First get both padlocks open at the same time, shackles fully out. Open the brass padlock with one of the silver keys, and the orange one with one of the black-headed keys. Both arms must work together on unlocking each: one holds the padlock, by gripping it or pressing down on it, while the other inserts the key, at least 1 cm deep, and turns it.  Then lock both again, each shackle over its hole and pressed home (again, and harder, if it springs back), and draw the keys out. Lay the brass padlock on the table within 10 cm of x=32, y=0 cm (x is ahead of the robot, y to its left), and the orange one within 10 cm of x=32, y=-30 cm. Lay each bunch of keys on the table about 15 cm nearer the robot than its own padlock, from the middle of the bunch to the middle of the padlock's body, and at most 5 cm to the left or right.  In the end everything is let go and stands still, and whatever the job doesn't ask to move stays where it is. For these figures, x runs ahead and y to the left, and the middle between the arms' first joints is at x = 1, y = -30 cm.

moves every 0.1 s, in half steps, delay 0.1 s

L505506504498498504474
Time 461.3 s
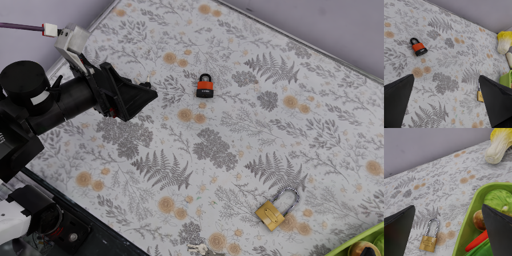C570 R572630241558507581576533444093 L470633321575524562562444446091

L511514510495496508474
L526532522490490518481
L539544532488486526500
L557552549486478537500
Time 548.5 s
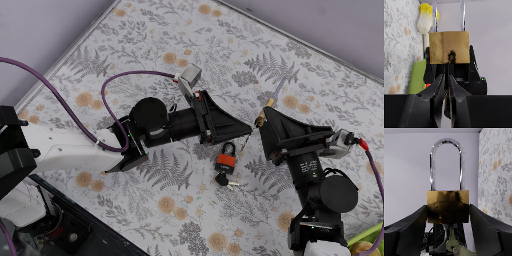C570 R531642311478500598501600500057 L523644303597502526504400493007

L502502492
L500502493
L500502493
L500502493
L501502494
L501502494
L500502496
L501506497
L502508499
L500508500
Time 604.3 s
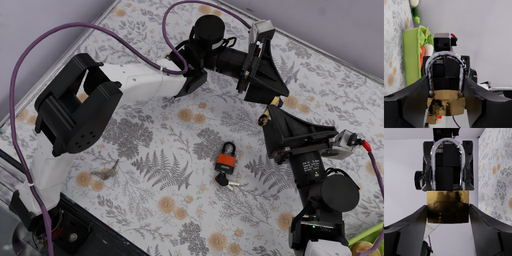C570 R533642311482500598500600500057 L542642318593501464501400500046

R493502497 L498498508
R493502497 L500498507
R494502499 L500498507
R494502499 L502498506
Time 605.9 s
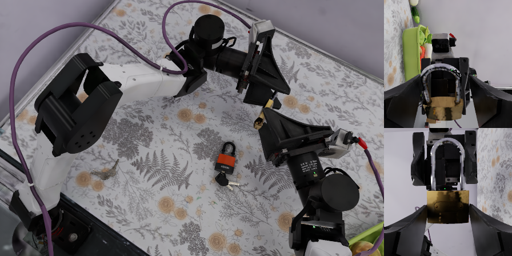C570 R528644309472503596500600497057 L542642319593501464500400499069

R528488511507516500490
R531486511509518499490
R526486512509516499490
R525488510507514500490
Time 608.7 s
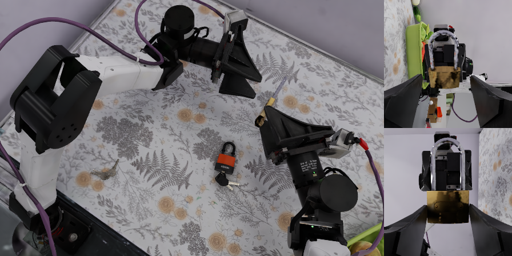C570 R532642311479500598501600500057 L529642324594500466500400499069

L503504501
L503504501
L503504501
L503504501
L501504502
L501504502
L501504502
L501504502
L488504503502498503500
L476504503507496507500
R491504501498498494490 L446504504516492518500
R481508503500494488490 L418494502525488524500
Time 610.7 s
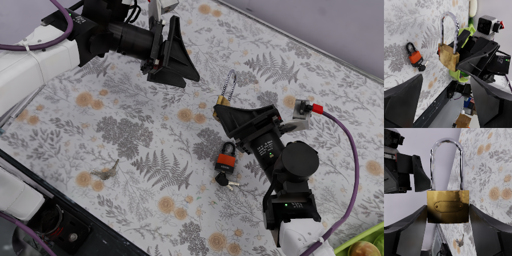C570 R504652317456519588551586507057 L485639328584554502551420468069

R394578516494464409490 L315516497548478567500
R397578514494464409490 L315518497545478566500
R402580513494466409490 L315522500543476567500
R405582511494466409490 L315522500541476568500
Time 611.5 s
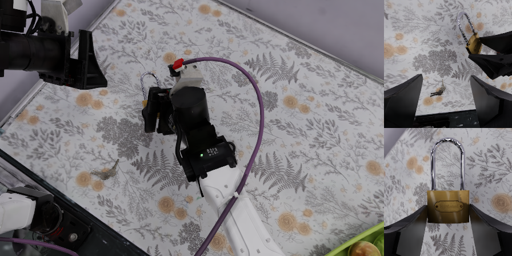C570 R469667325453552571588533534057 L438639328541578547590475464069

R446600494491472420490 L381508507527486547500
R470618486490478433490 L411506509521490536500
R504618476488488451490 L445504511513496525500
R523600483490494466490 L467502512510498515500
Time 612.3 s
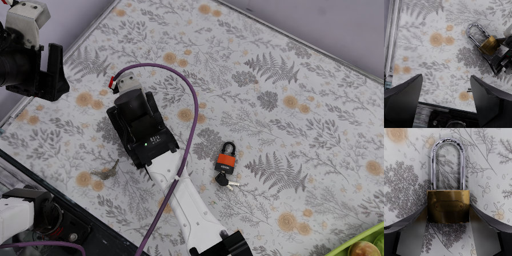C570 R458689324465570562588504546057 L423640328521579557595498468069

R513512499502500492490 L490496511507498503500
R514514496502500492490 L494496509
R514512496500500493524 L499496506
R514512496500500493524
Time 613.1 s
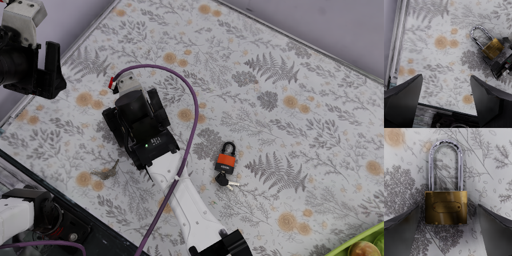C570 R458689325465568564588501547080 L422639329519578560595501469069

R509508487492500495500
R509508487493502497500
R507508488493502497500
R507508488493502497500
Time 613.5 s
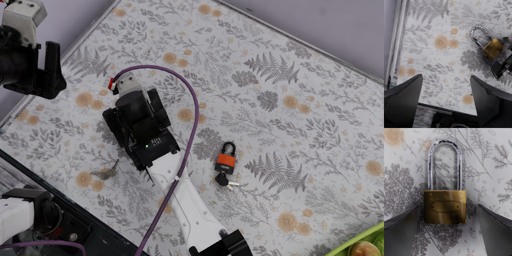C570 R459689325466568564588500547080 L422639329519578560595501469069

R505508490493502497500
R504508491494500499500
R503506493
R501506494
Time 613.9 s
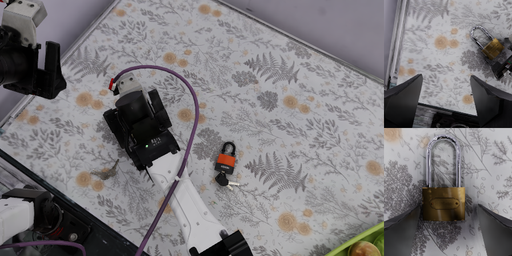C570 R459689324467570564588499547080 L422639329519578560595501469069

R500506496
R501506497
R498506497
R499504498
R499504498
R499504498
R499504498
R499504498
R500504500
R500504500
R502504499
R500504500
R500504500
R500504500
R500504500
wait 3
R500488500
R500474500
R500438500
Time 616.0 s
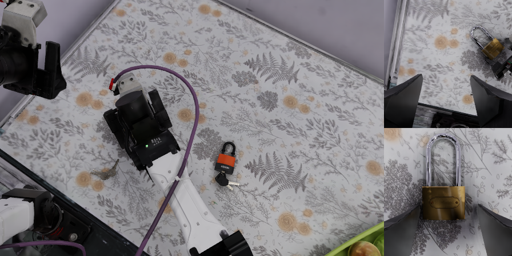C570 R460689324467570563588500547080 L422640329519578560595501469069

R498404501
R519382493502508499500
R531360497509516504500
R566378481509530504500
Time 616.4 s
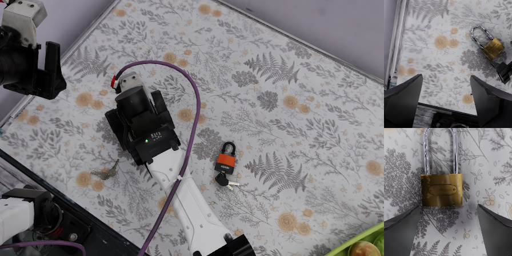C570 R463686320471578556590502544080 L422640329519578560595501469069

R597392469512544504500
R618412462513552501500
R623424469515558502500
R616432480520558501500
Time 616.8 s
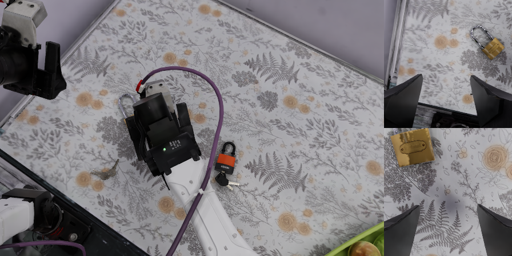C570 R481680307486584553597502524080 L422640329519578560595501469069

R615438483520558501500
R617440482519558500488
R619440481519558500488
R611452484519554497491
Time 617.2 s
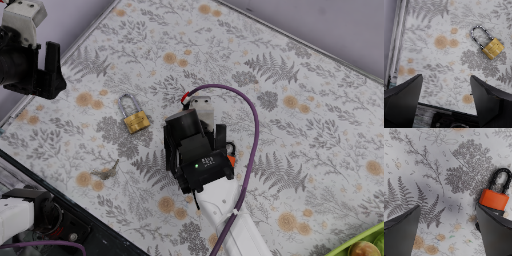C570 R501679298502586551600500495069 L422640329519578560595501469069

R601470480517548496500
R566488496517534496500
R536498512518520495500
R512486530522510498500
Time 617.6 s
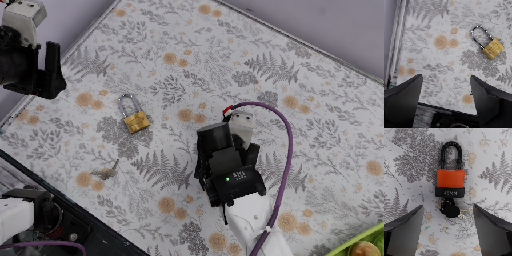C570 R515682290514588546597497475068 L422640329519578560595501469069

R500472540527504497500
R496464545527502497500
R498462544526502495500
R496462543524500497500
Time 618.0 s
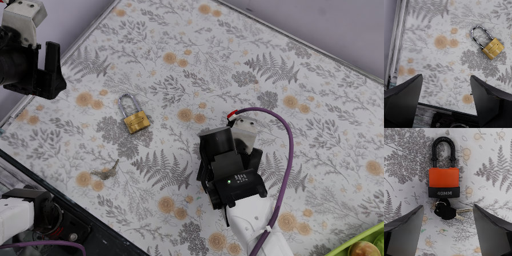C570 R515684290515587546596498473068 L422640329519578560595501469069

R495462541524500497500
R494464539522500498500
R493468533518498498500
R493472523514498500500
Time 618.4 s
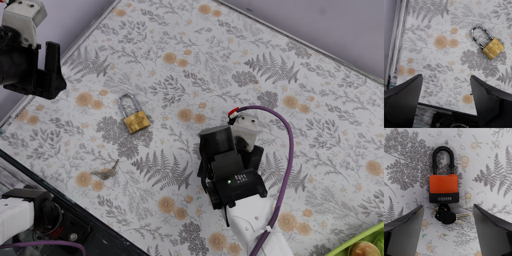C570 R516682293517584551596498472068 L422640329519578560595501469069

R494478516510496501500
R495484510506496501500
R496494505
hold
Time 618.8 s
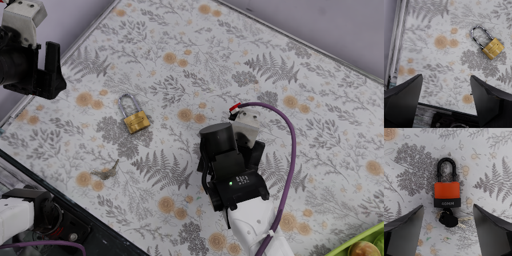C570 R515679296517581556596500472068 L422640329519578560595501469069

R497504499
R497502499
R497504499
R497504499
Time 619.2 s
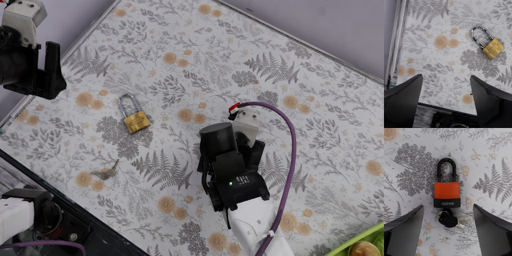C570 R515678296517581556596499473068 L422640329519578560595501469069

R498504497
R498506497
R498506497
R500506496
R497524495 L512500500497502495491
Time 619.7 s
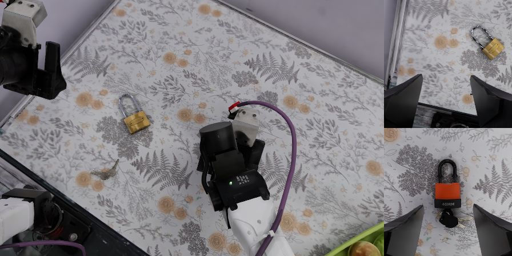C570 R515678296516581556596500473068 L422640329519578560595501469069

R497540492 L522502500495504492491
R497560492 L556504498484510479493
R497578492 L588510496473516470500
R499586487 L626514493462524455500
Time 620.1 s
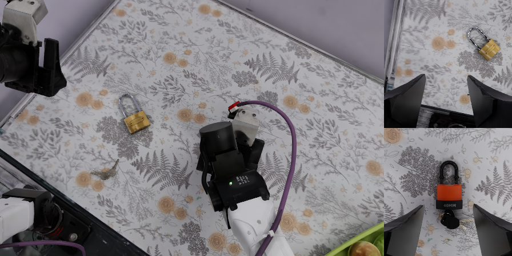C570 R515680297516581557596500473068 L426639330525578557594494467061

R500584488 L649514488455526448500
R499560491 L662514482451528441500
R498542494 L670510479447528436500
R500532493 L671504478448528434500
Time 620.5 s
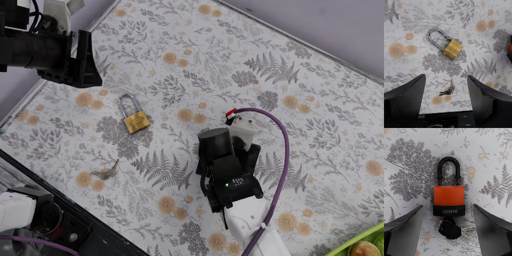C570 R514686297516581557596500473068 L450642329552580531583461460061

R501534490 L672498483450528432500
R503534486 L675490488451528431500
R502534485 L676484489452530429500
R502532485494500499460 L675480492454530428500
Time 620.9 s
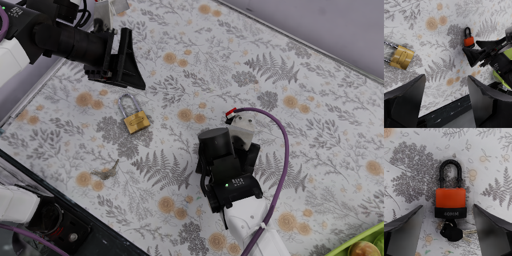C570 R515688296516581556596500473063 L475645328575566504563431466061

R501524490496500500460 L674478490453530426500
R501510497498500501460 L670474491455530426500
R501506497500500500460 L665468491455530426500
R501494497500500500460 L647466492461528432500
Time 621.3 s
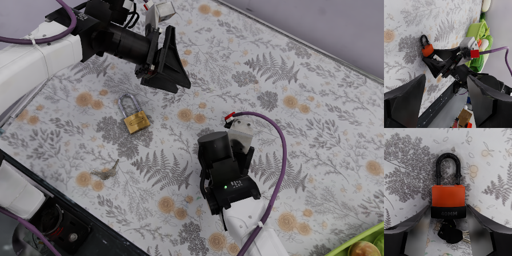C570 R514689295516581556596500474048 L497647328589544485540411478061

R502480496497500499460 L627466490465528437500
R506448494499500498490 L608470488470526446500
R510414494 L595474485471524452500
R532384484506498498490 L594480476478522462500
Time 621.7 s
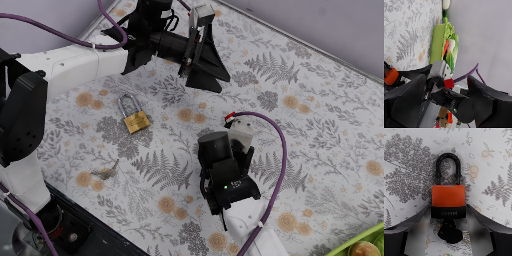C570 R515689295516582555596499474048 L516646329595517473515401493061

R550352482515494498490 L597478469484518468500
R572330482529490498490 L582470469494512475500
R596328479537490498490 L565466472501508480500
R608348471537488495490 L535472485503502486500
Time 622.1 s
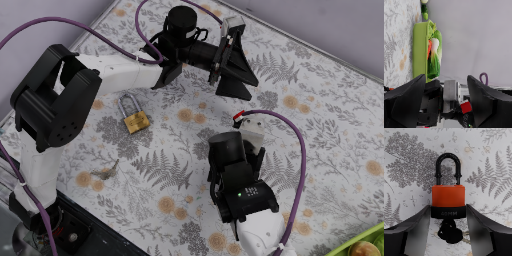C570 R522674290515580559597500476048 L530645323593504463504400501061

R605364471536486493490 L518486498504498491500
R596368476538484492490 L508500505502498496500
R592362481541482493490 L505508504
R587362484542480492490 L503510505
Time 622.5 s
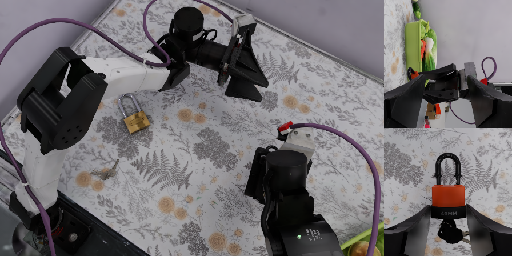C570 R539661283514573567598500479048 L532642322593501463501400500061

R581364486542480492490 L503512505
R558386491538482492490 L502512503
R538406497531484492490 L502508503
R517430504525486494490
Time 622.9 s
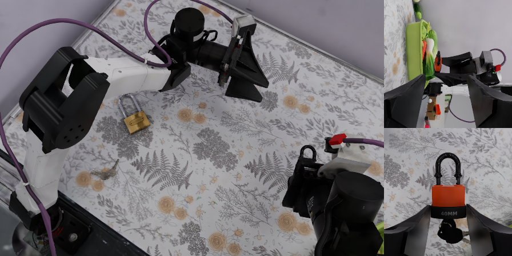C570 R551649279513565575599500483048 L532644323593501463502400501061

R505442508521488496490
R504446509519492497490
R504446509519496497490
R506444510521498496490
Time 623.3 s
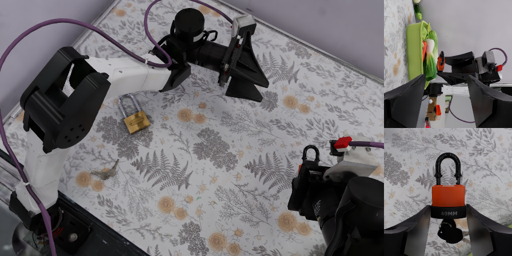C570 R550649279509564576599501487048 L532643323593501463501400500061

R506444510521498496490
R506446510518498495490
R506458510515500498490
R504476509508500497490
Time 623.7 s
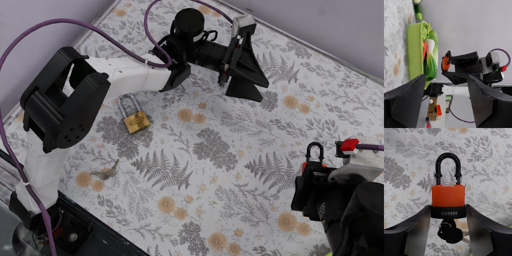C570 R551643279510559580599500488048 L532643323593501463501400500061

R501488509
R502492506
R502492506
R502494506
R500494504
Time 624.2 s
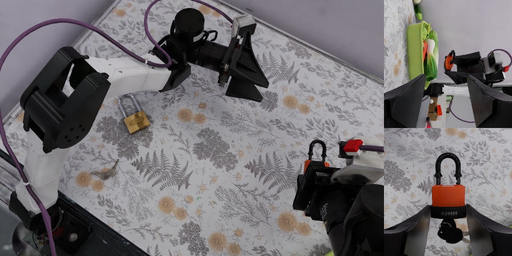C570 R551642280510558581599500488048 L532643323593501463501400499061

R500496504
hold
R498504501
R498508501
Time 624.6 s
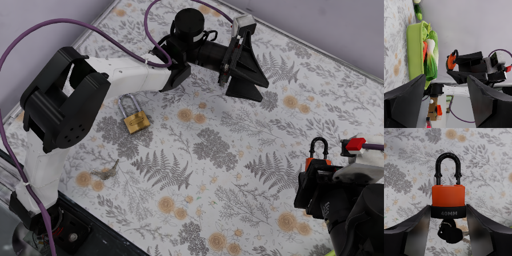C570 R551641280510557582599500488048 L532643323593501463501400499061

R497510499
R497508499
R497506499
R499504498
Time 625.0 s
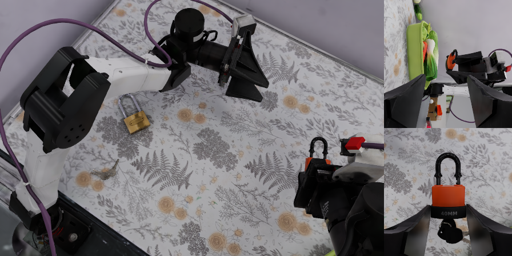C570 R551641281510557581599500488048 L532643323593501463501400499061

R499504498
R499504498
R499502498 L489498502
R499502498 L480498506
R499504498 L480498506
L482498505
L493498500
L505498492
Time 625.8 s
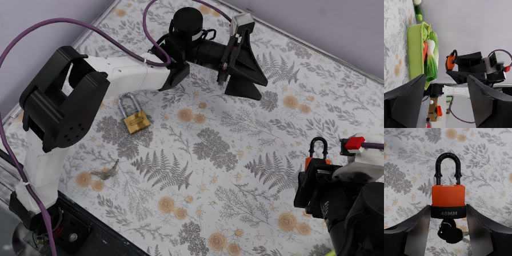C570 R551641281510557581599500488048 L532643324593501464501400499061

L506498491
L505498492
L502498496
L501498494
L501496494
L501498494
L501498494
L501498494
L501498497
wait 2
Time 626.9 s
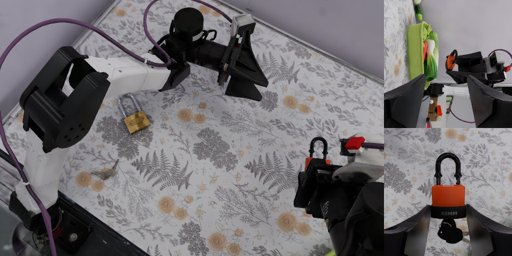C570 R551641281510557581599500488048 L532643323593501464501400499061

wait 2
L489498502
L480496506
L480496506501498497500
L483496504
L494496499
L505496497
L503496498
L502496499
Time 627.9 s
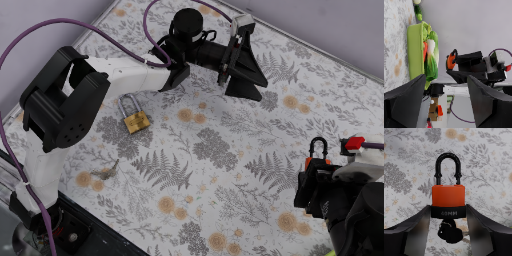C570 R551642281510557581599500488048 L532643323593501464500400499061

L500496500
L500496500
L500496500
L500496500
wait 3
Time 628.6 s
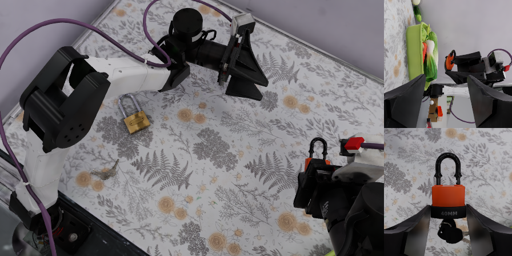C570 R551642281510557581599500488048 L532643324593500464499400499061

hold
hold
hold
R499500498 L489502502
L479502504
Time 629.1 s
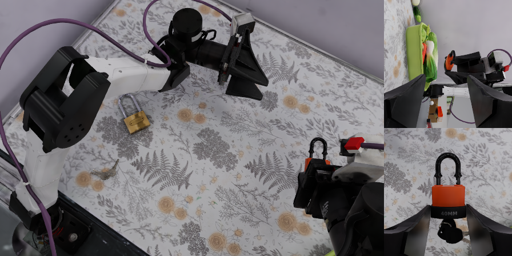C570 R551642280510557581599500488048 L532643324594500465499400499061

L480500506
L483494504
L497486502
L507484500
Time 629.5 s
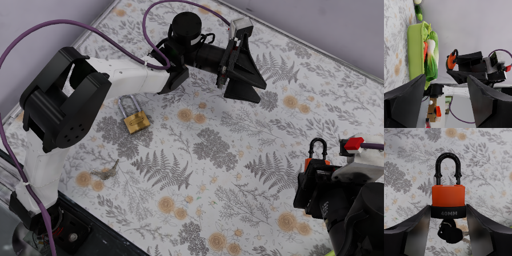C570 R551642280510558581599500488048 L532645323594501465501400500061

L507484500
L506484501
L505484504
L505484504
L505484504
L505484504
L504486502
L502488503
L501496502
hold
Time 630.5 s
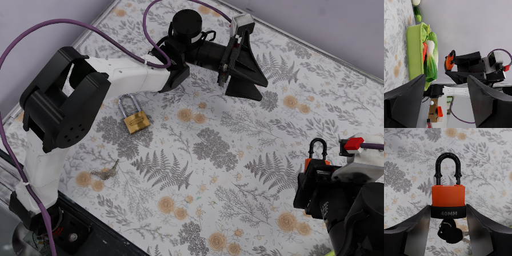C570 R551642280510558581599500488048 L532643323594500465499400499061

hold
hold
hold
hold
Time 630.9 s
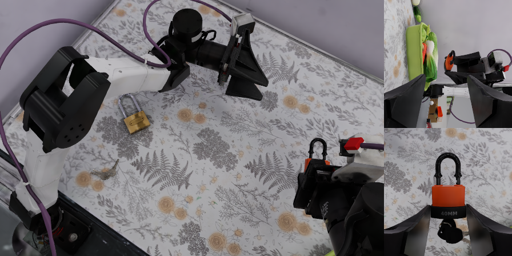C570 R551642280510558581599500488048 L532643323594500465500400499061

hold
R500496500 L489500502
L480500506
L480500506
L482500502
R501496502 L493500500
R501496502 L504502495
R501496502 L502502496
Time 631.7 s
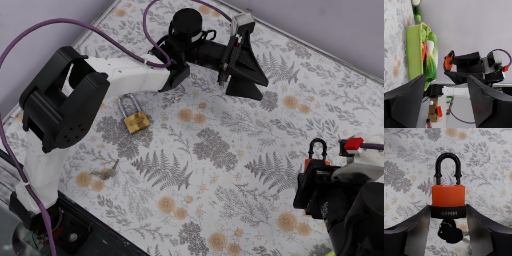C570 R551642280510558581599500488048 L532643323594500465500400499061

R501496502 L502502496
R501496502
hold
R498496501
hold
hold
R501496502
R501496502
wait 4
L489502502
R501496502 L478502507
R501496502 L480502506
R501496502 L483502504
L496500500
R498496501 L506500498
L504500500
hold
hold
R503496501
hold
hold
